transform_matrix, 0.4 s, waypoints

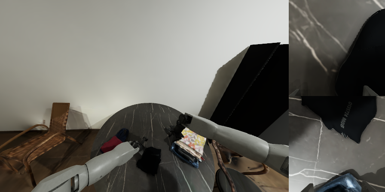R 547 -151 261, -8 33 -94, 97 26 1, 44. L 592 76 28, 37 -33 -87, -66 -75 0, 56. Base. Camera 152 65 870, 87 0 -49, 0 -100 0
right matrix: -0.247 0.966 -0.079 0.547 0.906 0.259 0.334 -0.151 0.343 0.011 -0.939 0.261; gripper: 0.044
left matrix: 0.658 -0.656 0.370 0.592 -0.570 -0.755 -0.326 0.076 0.493 0.003 -0.870 0.028; gripper: 0.056
base: 0.000 0.000 0.000

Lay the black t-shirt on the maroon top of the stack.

right matrix: -0.244 0.967 -0.075 0.547 0.908 0.255 0.334 -0.151 0.342 0.013 -0.940 0.261; gripper: 0.045
left matrix: 0.658 -0.656 0.370 0.599 -0.570 -0.755 -0.326 0.076 0.493 0.003 -0.870 0.026
